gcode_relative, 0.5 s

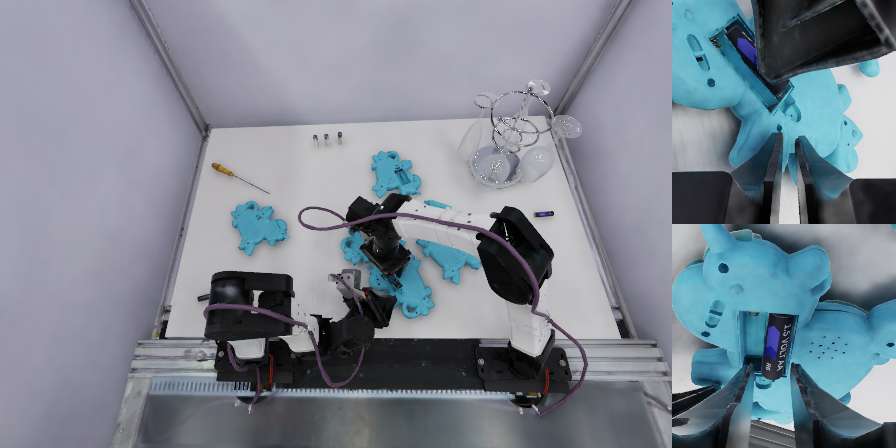R 195 -20 49, -2 1 -100, 64 -77 -2, 22. L 136 -10 46, 81 -52 -29, -21 -71 67, 8. Camera -152 50 934, 48 8 -87, 4 -100 -6

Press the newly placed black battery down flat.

T1 G91 G1 X-5.5 Y-2.9 Z10.8 A1.0 B0.8 C-0.4 S16.7
T2 G91 G1 X0.0 Y0.0 Z0.0 A0.0 B0.0 C0.3 S8.9
